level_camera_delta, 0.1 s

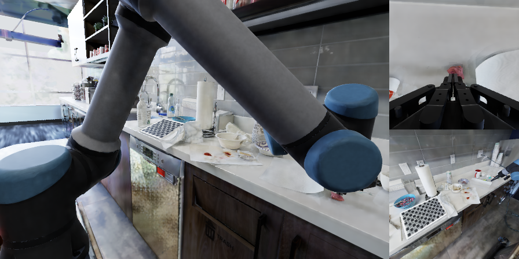R 399 248 461, 40 83 39, -70 0 72, 1. Camera 287, 1 22 98, 100 -4 0

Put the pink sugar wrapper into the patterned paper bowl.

R501462500481500519540
